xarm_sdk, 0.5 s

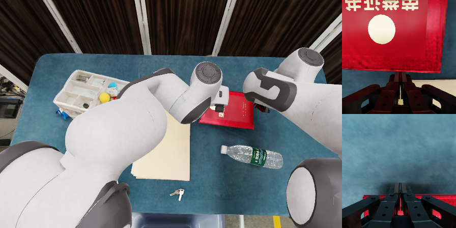R 579 -384 68, 1 4 -100, -99 13 0, 1. L 563 -137 64, 9 -3 -99, -99 13 -10, 1. Camera 243 -28 859, 35 0 -94, -1 -100 0
right.set_servo_cartesian([578.9, -384.5, 68.0, -179.9, 2.5, -97.2])
right.set_gripper_position(14)
left.set_servo_cartesian([563.5, -137.3, 64.0, -174.4, -1.2, -97.4])
left.set_gripper_position(14)

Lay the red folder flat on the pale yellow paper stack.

right.set_servo_cartesian([576.7, -368.8, 86.2, -180.4, 3.1, -97.2])
right.set_gripper_position(3)
left.set_servo_cartesian([560.7, -148.6, 85.9, -173.7, -2.8, -97.5])
left.set_gripper_position(4)
